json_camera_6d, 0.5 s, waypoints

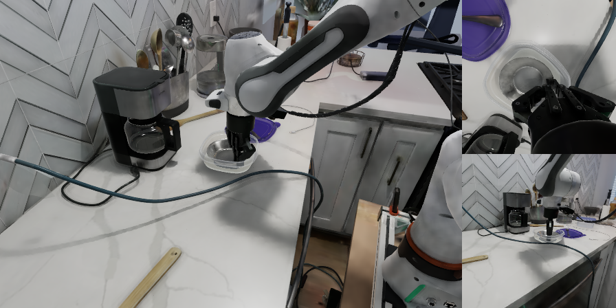R 23 21 805, -2 81 59, 44 54 -72, 13. Camera 518, 1 -81 -59
{"arm": {"position": [0.023, 0.021, 0.805], "rotation": [0.896, -0.248, 0.367, 0.443, 0.536, -0.719], "gripper": 0.013}}

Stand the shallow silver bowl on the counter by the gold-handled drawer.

{"arm": {"position": [0.030, 0.002, 0.788], "rotation": [0.899, -0.250, 0.360, 0.430, 0.660, -0.616], "gripper": 0.000}}
